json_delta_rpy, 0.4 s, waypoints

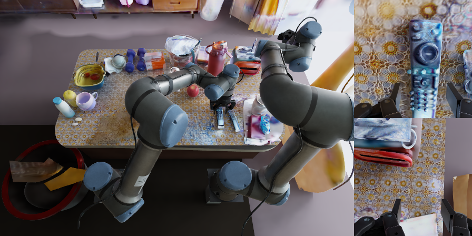R 600 -585 210, 32 0 -95, 4 -100 1, 54. L 401 -294 32, -14 1 -99, -1 -100 0, 60. Camera -183 -45 1019, 49 0 -87, 0 -100 0

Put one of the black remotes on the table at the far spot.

{"right": {"rotation": {"roll": 0.0, "pitch": 0.1, "yaw": 0.0}, "grip": 0.62}, "left": {"position": {"x": -2.7, "y": -0.2, "z": -17.1}, "rotation": {"roll": 0.0, "pitch": 0.0, "yaw": -0.6}}}
